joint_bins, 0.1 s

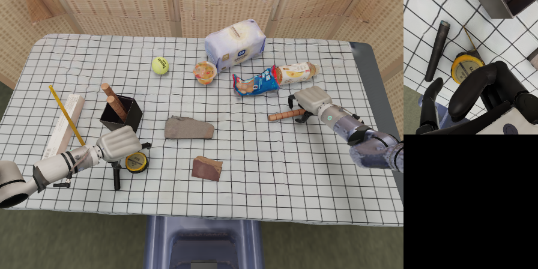R joints 49 -82 0 -54 -77 31 23, 496 -320 47, -7 26 -96, 97 25 -1, 44, tips -8 87 125, -20 125 145, -22 77 84, -37 81 73, -51 82 59. L joints -54 -71 26 -85 92 62 11, 324 233 73, -15 -8 -99, 61 -79 -2, 95, tips 0 66 143, 12 153 148, 16 79 82, 31 83 70, 47 86 60. Camera 142 7 739, 36 1 -93, 1 -100 -1

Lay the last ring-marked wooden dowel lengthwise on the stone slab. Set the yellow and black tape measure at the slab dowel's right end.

129 127 127 132 127 127 129 127 128 128 128 128 128 128 128 128 128 128 128 128 128 128 128 128 126 129 133 131 130 120 255 128 128 128 128 128 128 128 128 128 128 128 128 128 128 128
